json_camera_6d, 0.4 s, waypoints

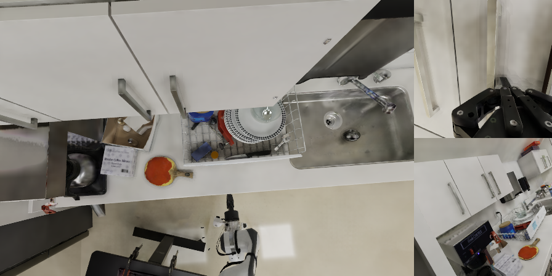R 120 296 1235, -8 -85 51, -1 -51 -86, 0. Camera 1167, 1 -16 -99
{"arm": {"position": [0.120, 0.296, 1.235], "rotation": [-0.997, 0.070, -0.033, -0.008, -0.515, -0.857], "gripper": 0.000}}

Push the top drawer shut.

{"arm": {"position": [0.124, 0.337, 1.222], "rotation": [-0.997, 0.070, -0.020, -0.021, -0.544, -0.839], "gripper": 0.000}}
